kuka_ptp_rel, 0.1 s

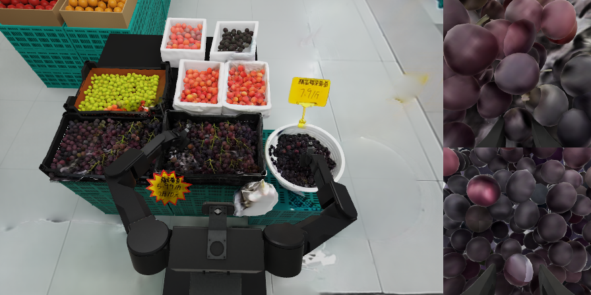R joints -42 51 52 -56 -67 1 47, 529 -482 -26, 43 1 -90, 0 -100 -1, 35. L joints 63 -33 -81 60 68 -18 -39, 599 175 34, 40 -41 -82, -72 -69 -1, 19. Camera -103 1 1181, 51 -1 -86, 2 -100 2

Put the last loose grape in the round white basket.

R: PTP_REL {A1 -0.07, A2 0.25, A3 -0.24, A4 -0.40, A5 -0.29, A6 -0.06, A7 0.13}
R: GRIP(36.5)
L: PTP_REL {A1 -0.01, A2 -0.17, A3 -0.01, A4 0.31, A5 0.03, A6 0.15, A7 -0.04}
L: GRIP(15.9)
